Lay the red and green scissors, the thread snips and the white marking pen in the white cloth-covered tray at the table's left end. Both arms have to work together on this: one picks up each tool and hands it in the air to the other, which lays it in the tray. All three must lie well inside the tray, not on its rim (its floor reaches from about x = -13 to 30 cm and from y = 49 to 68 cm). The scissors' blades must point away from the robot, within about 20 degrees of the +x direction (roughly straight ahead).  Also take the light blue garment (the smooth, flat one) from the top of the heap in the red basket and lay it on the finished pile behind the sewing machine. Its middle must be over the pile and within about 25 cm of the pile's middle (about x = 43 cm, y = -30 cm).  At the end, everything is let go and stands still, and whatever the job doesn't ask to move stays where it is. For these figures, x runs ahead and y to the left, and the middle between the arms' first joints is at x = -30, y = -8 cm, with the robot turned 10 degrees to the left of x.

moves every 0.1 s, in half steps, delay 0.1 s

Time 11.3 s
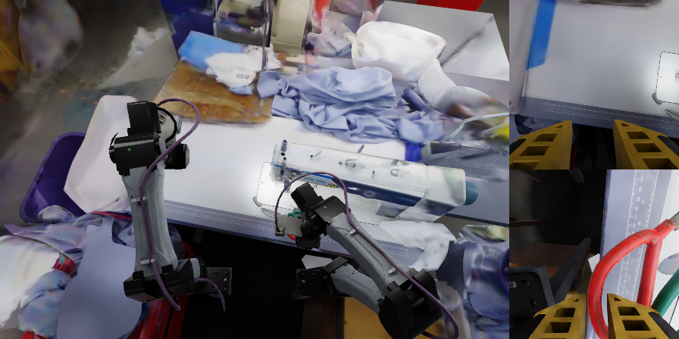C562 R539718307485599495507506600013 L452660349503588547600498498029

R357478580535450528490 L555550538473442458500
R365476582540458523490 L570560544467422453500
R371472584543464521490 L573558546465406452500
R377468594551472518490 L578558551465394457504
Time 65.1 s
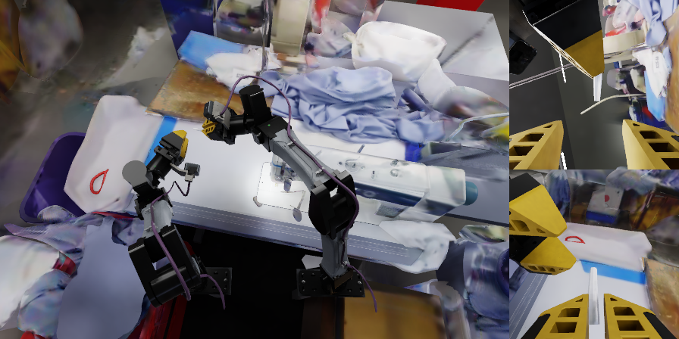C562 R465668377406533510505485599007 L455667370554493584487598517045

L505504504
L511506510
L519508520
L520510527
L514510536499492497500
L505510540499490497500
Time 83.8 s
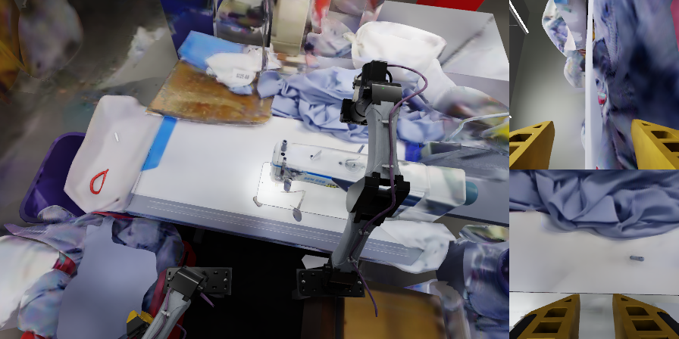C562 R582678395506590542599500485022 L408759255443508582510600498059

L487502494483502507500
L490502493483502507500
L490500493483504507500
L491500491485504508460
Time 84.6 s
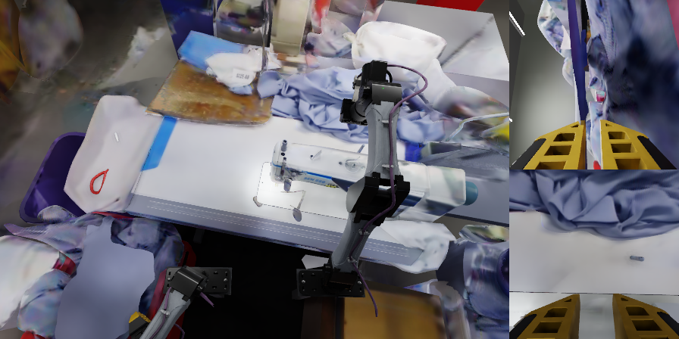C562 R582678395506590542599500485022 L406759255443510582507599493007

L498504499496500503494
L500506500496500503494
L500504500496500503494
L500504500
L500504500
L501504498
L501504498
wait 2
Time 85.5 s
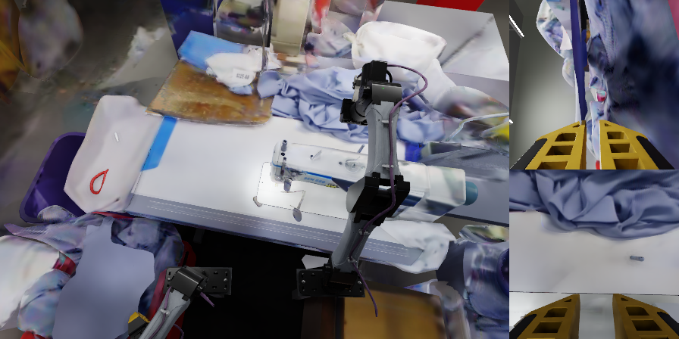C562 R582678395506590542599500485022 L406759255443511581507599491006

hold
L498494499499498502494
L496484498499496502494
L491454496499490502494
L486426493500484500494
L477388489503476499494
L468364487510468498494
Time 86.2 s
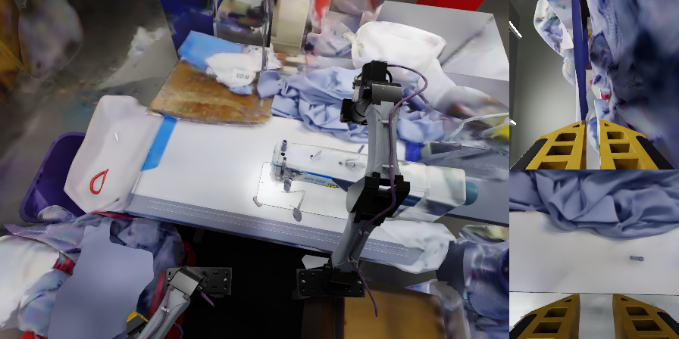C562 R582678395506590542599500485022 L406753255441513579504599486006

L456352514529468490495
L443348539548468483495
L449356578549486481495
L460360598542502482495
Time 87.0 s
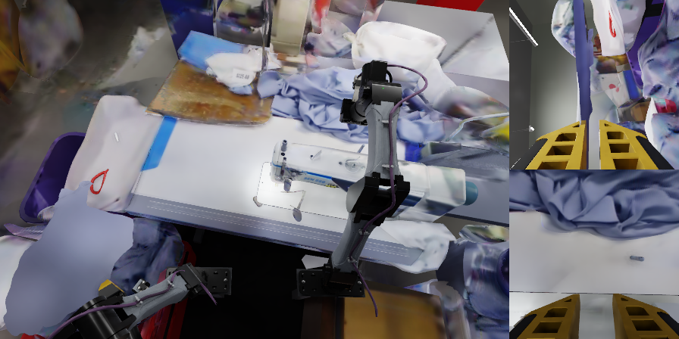C562 R582678395506590542599500485022 L397715278447508584493599486006

L532418637493556519495
L540422639491560523495
L550426637493562528495
L553426634494564535494
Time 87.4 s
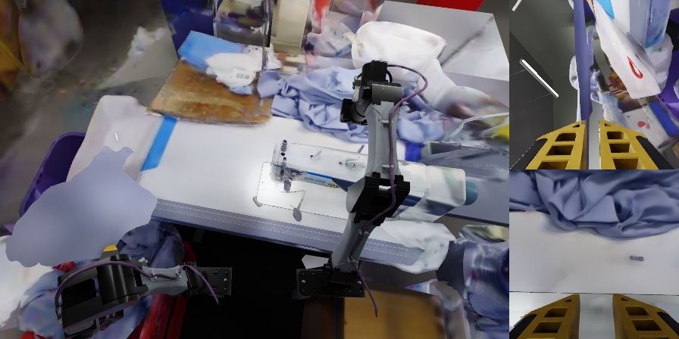C562 R582678395506590542599500485022 L402704302479512597468593482006

L556428629499564544494
L551428624501566554494
L555430622510564562494
L557430623518564569494
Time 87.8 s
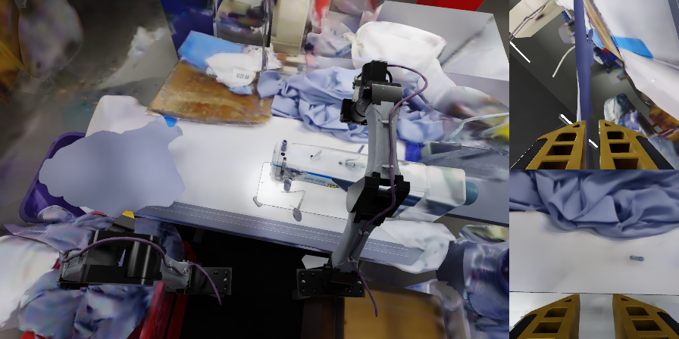C562 R582678395506590542599500485022 L414695324518515597440580498006

L561432622528564571494
L560430624536564573494
L562430625546560575494
L564430626554560577494
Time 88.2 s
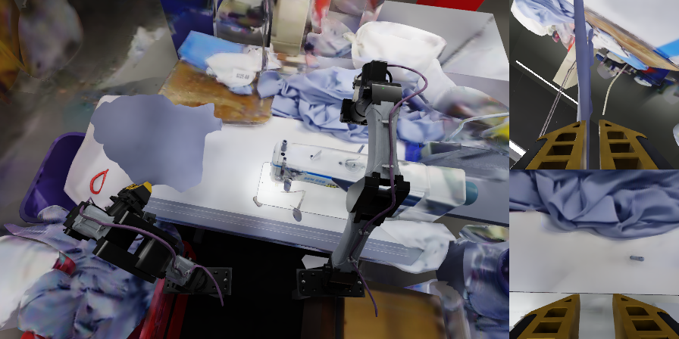C562 R582678395506590542599500485022 L427687344550519585421551535006

L570432627561556576494
L571430629567554574494
L575442631568548570495
L576446634569544569495
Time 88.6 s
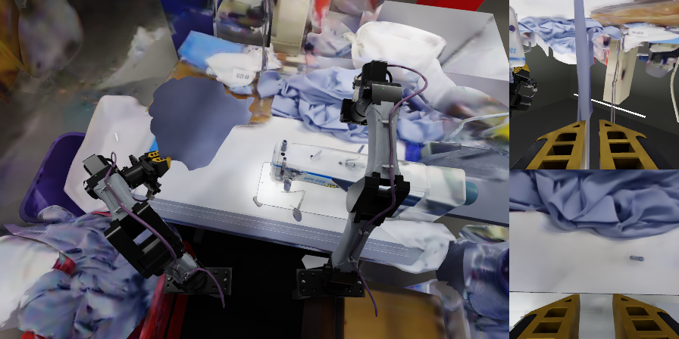C562 R582678395506590542599500485022 L443680363569523569428507569006

L573454639570536567495
L572458646571530565495
L573456648578520564495
L573452653584516560495
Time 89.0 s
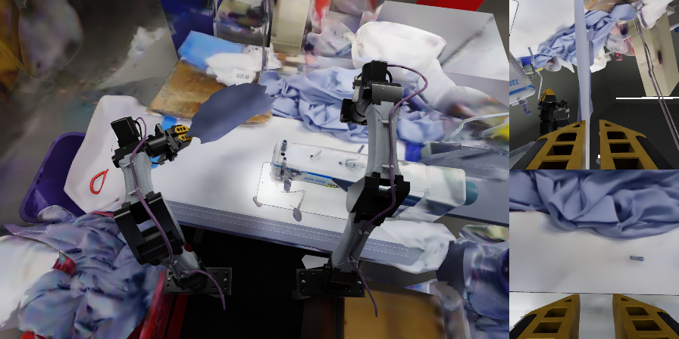C562 R582678395506590542599500485022 L459677382576528559450465580006

L575448654592510558495
L577442659600506555495
L583438655610502553495
L588432653620500551495
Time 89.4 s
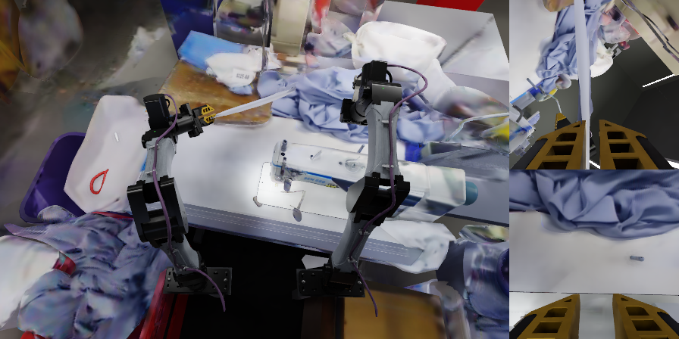C562 R582678395506590542599500485022 L474676401575527561472430566006

L598430642630498547495
L606426635638496544495
L616434615641494539495
L622436601644492533495
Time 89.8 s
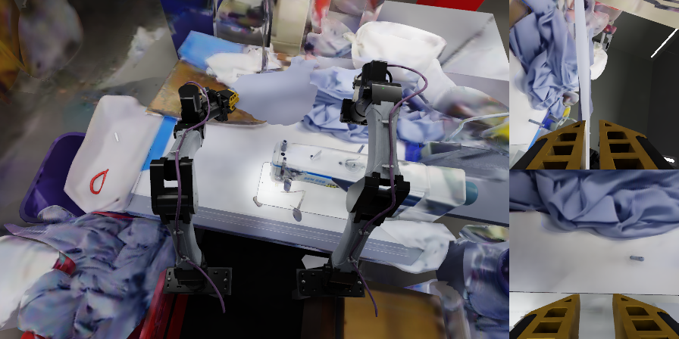C562 R582678395506590542599500485022 L493678420574514566493404528006

L625452578635494525495
L624462560623496517495
L619478544603498507495
L613490532587498499495
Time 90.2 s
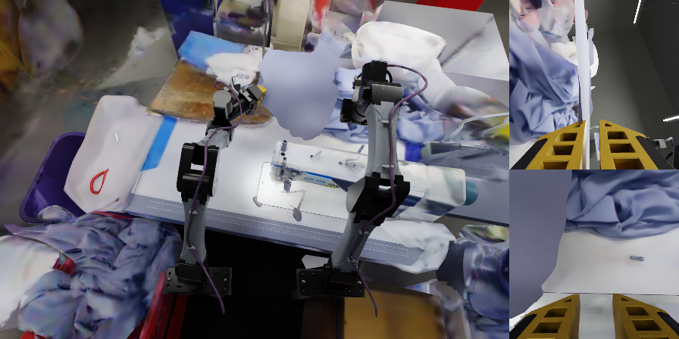C562 R582678395506590542599500485022 L517685432578494562507402481006

L609504523566498492495
L604516519551498487495
L591518515533494482495
L577518515523492480495
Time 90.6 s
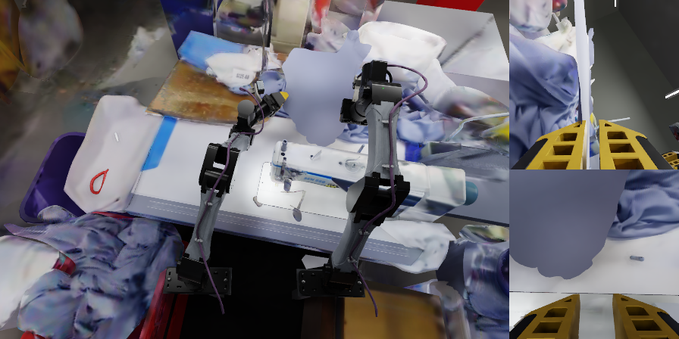C562 R582678395506590542599500485022 L538695435582483555506408462006

L554506513515490478495
L537494515512488475495
L517486515507486477495
L509486513504486478495
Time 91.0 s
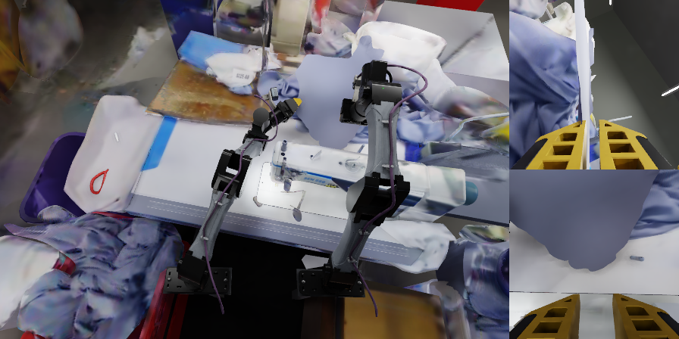C562 R582678395506590542599500485022 L550702436581478554502408460006

L503486512505488480495
L499486511506490483495
L497484507508492484495
L495482506507492486495
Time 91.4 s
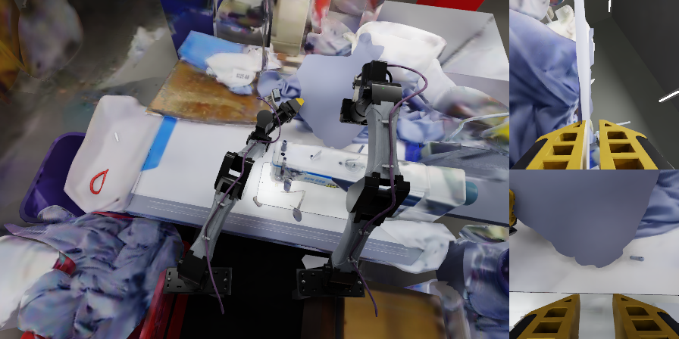C562 R582678395506590542599500485022 L551703437579476557500408462006

L495482506509492486495
L494482504509492486495
L494482504509494486495
L496482500508494488495
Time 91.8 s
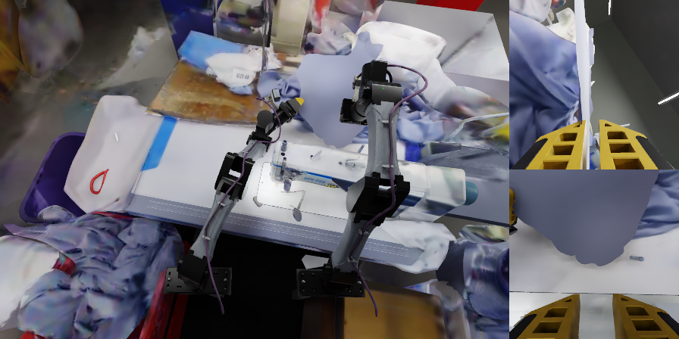C562 R582678395506590542599500485022 L551704437578476558499407463006

L495480497509496491495
L495476497510498494495
L495478496509500495495
L498484495508500497495
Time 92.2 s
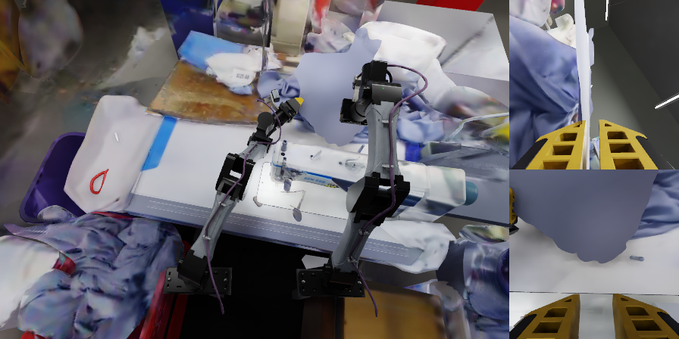C562 R582678395506590542599500485022 L551703438575472560496408462006

L499490497
hold
hold
hold
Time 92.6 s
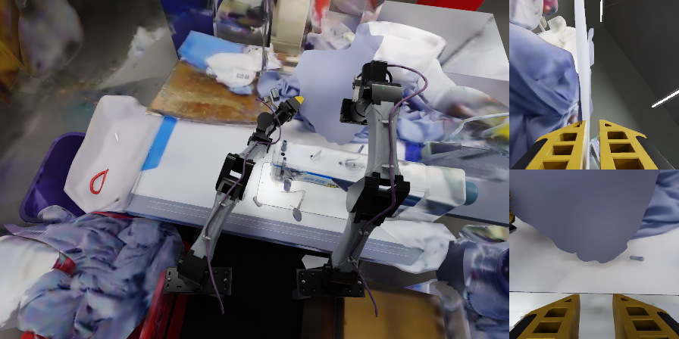C562 R582678395506590542599500485022 L551701437575469559495409459006

hold
R498516504497500501500 L500510500497500505507
R496534505495500502500 L501516498496502509500
R490568511488500501500 L499530497495502515500
R488600516486500502500 L497544496491502523500
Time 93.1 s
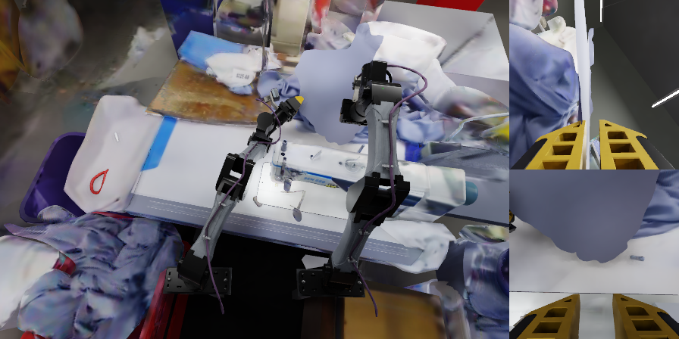C562 R582679395506591541599500485022 L551701437575469559495409459006

R484618524484498501500 L498554495491502529500
R481628531485498504500 L498548495490502531500
R481632535486500502500 L498534495492504531500
R481632535486500502500 L498528495491504533500
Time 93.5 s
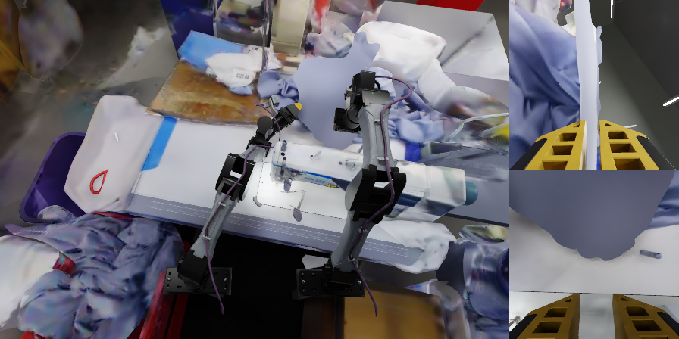C562 R580693396505594533599500486022 L551711436576477560503408462006

R480630533486500502500 L497528496490504535500
R481630531486502502500 L495532497487504536500
R482630524483502503500 L493532497486506533500
R482630520483502503500 L491530496485506531500
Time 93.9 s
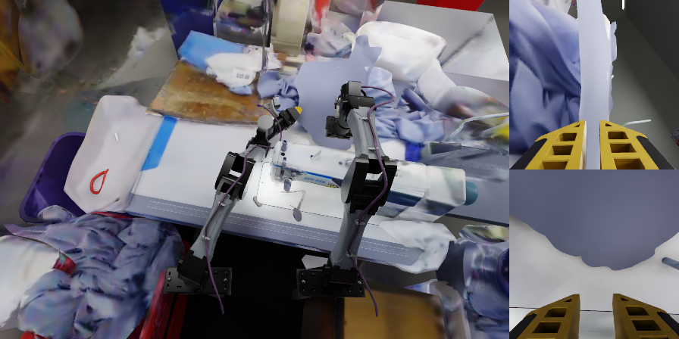C562 R578710400503597526599500487022 L551715436578487561514408463006

R485610513488502503500 L491522496488506525500
R489586510493502501500 L491512496489504519500
R491568505 L491506496490504515500
R492566503 L491502496489504513500
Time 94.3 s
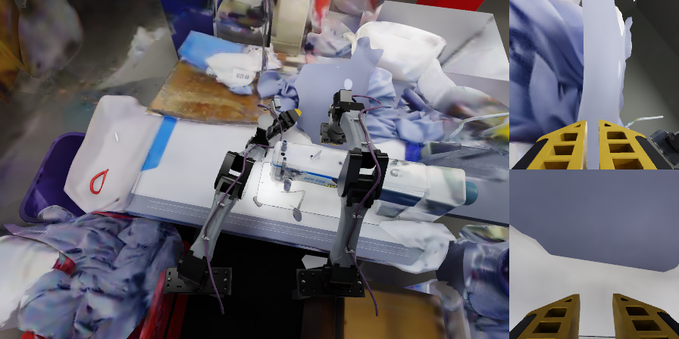C562 R577723402502598521599500487022 L551719436579494561520409464005

R492568498 L491502496489504513500
R490564497 L491500496489504513500
R491556496 L491498496490504511500
R491552496 L492494498493504510500
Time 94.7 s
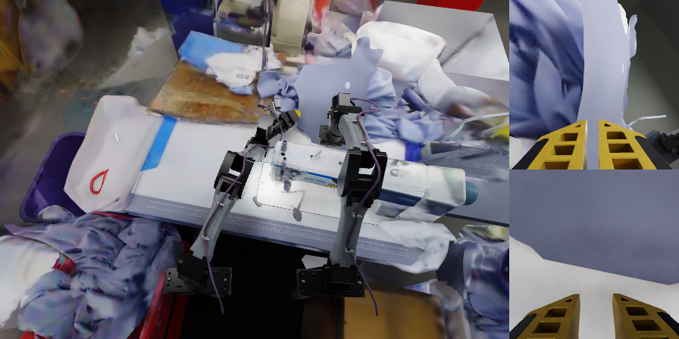C562 R577727402503598522599500487022 L551720435579496561522409466004

R492546494493502501500 L494496499495504506540
R491544491493502501500 L496502498496502505540
R492544489493502501500 L502510496496502503521
R492542489493502501500 L504512497
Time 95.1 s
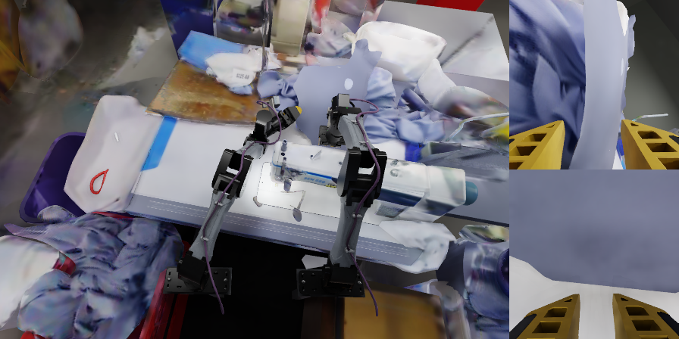C562 R577728403503597523599500487022 L549718436580500560524409467042

R492540489493500501500 L504506497
R493532492493500501500 L503504499
R494526495 L496502500
R497522496 L487502500500500500500
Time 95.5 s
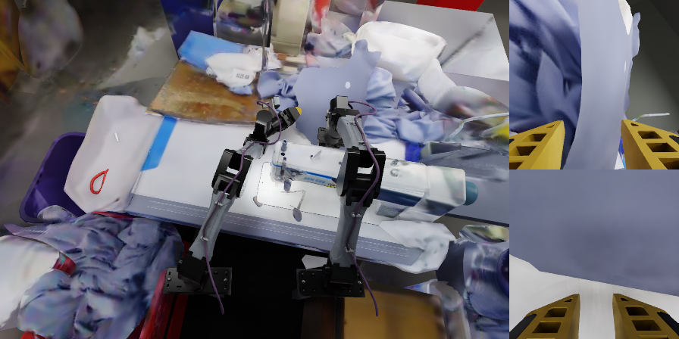C562 R576730402502598521599501486022 L550719435581501559525409468042

R497520496 L473502500497500501500
R498520495 L459498502
R498520495 L450484507502498501500
R498520495 L446472510504498500500
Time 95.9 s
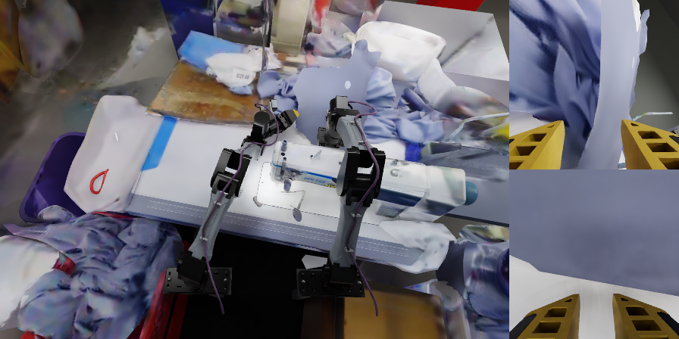C562 R576730402502598521599501486022 L546723435581505559526408472042

R498518495 L450472507505500503500
R498520495 L454474503
R498518495 L452468495503502504500
R498520495 L448462488
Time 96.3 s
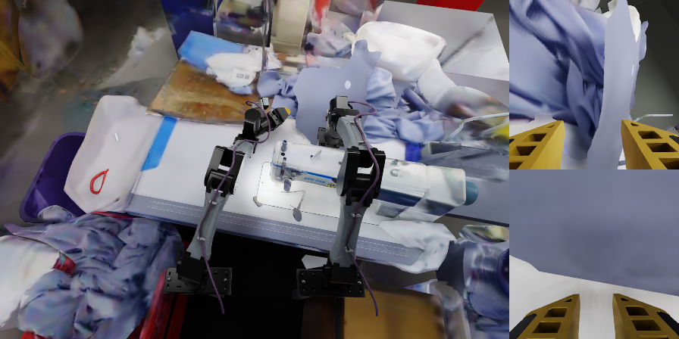C562 R576730402502598521599501486022 L538721436580506560528408472042

R498512495 L439444480500502504500
R498506495 L432428474501502507500
R498492495 L426422469500502509500
R498480495 L426422469500502509500
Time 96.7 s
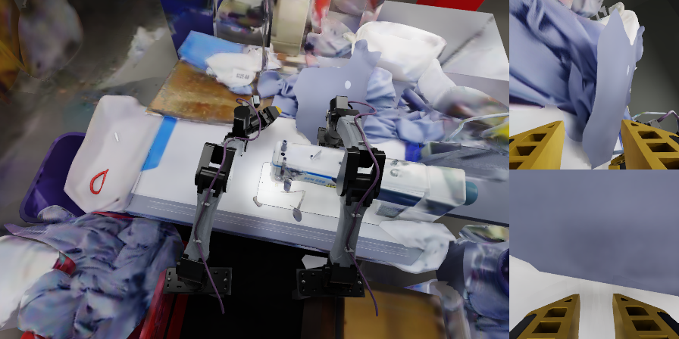C562 R576730402502598521599501486022 L527714432580510559531408475042

R497474496 L428432465496502509500
R497468496 L431446464493502510500
R499466497 L442464468491504509500
R499464497 L455474474491504509500
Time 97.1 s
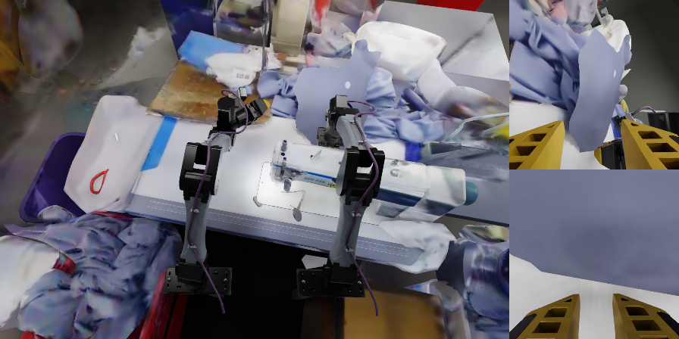C562 R576730402502598520599501486022 L515701427579513560535410475042

R501466498 L472490480492504507500
R503470499 L482500482491504505500
R502470501 L493508488492502503500
R500472500 L495510491495502502500
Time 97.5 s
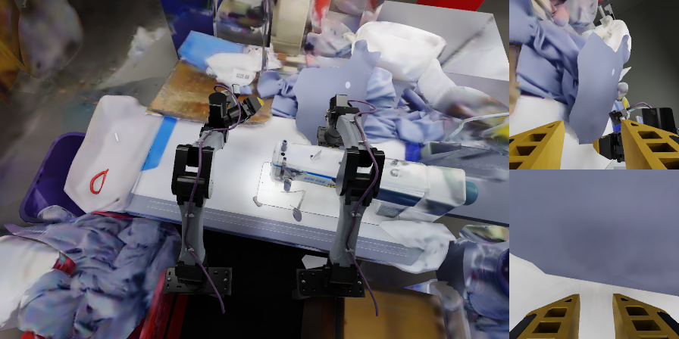C562 R576729402502598519599500486022 L510697425579517559537410476042

R502470501 L495506496
R500476500 L496500498
R501482498 L496498498
R501488498 L496498498
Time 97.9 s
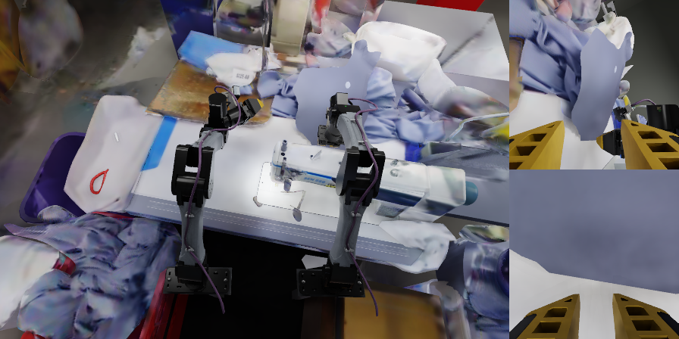C562 R576727402502598519599500486022 L510698424579519558538410478042

R500488500 L496496500
R501488503 L498496499
R501488503
R501490503
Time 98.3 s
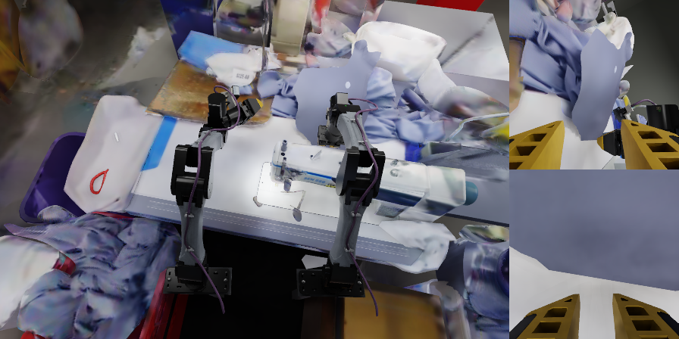C562 R576727402502598518599500486022 L509698424579519558538410478042

R501490503
R501490503
R501490503
R501490503
R501490503
R501492503
R501492503
R501492503
R502492501
R500494500
R500496500
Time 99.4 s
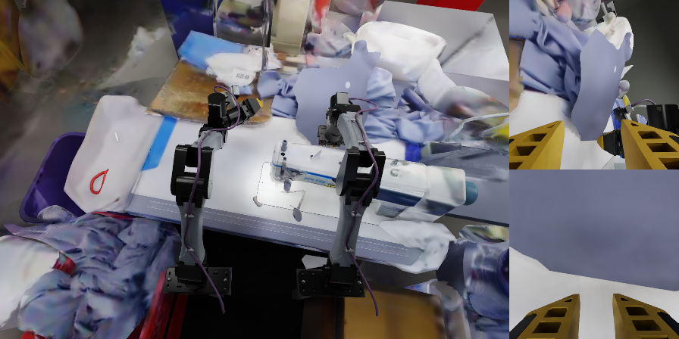C562 R576727402502598519599500486022 L509698424579519558538410477042

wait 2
R501504498
hold
R504484491500502500500
R510466485503502499500
R517428473507504499500
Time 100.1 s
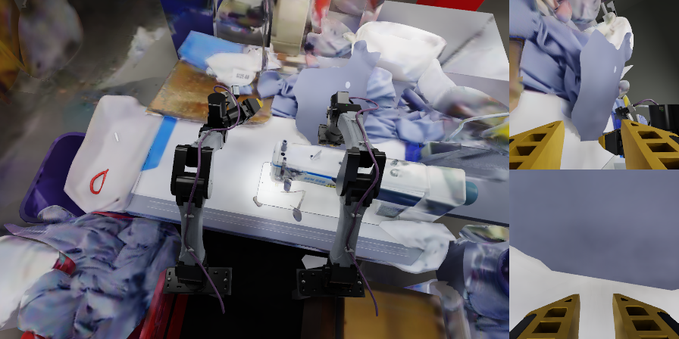C562 R576725402502598520599501486022 L509698424579519558538410477042

R523400460508506497500
R530388450508506497500
R538390445505508498500
R534420448501506498500
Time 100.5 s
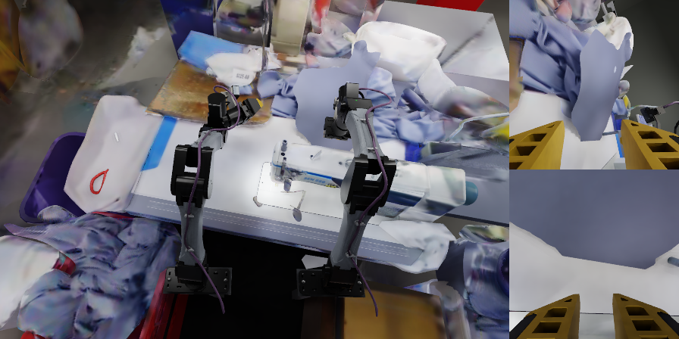C562 R578707399503596529599501484022 L509698424579519558538410477042

R527448453496506500500
R517474468494502499500
R513484477494500499500
R510488489
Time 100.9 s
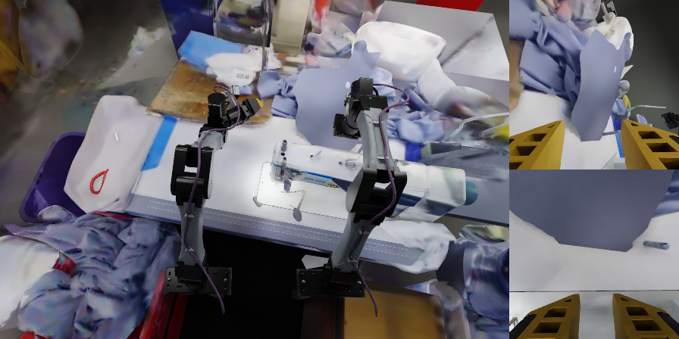C562 R581697392504595530598501481022 L509698424579519558538410477042

R510488494
R510490498
R510492498
R509494500
